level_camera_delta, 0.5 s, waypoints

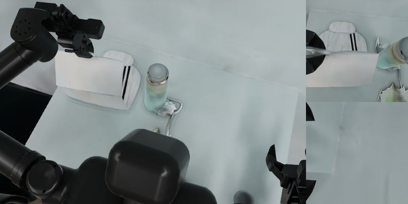R 411 1053 487, 7 25 96, 100 -2 -7, 94. L -213 984 783, 26 95 18, -26 25 -93, 9. Camera 2011, 0 86 52, 100 0 0

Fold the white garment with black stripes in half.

L507508525501501500491
